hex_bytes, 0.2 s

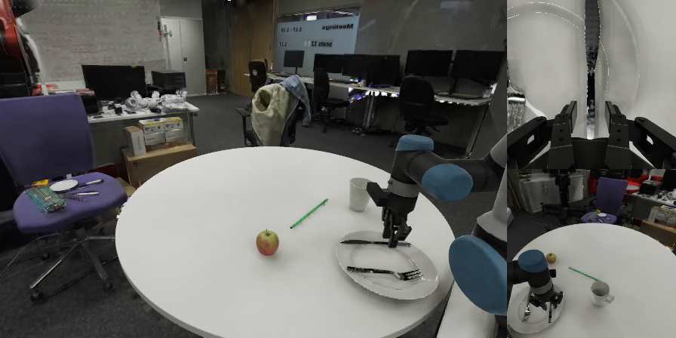R 400 508 629, 0 100 -1, 6 1 100, 34. Camera 562, 0 42 91, 100 0 0

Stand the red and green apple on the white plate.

8A37FA6FE80D7FF8001DA
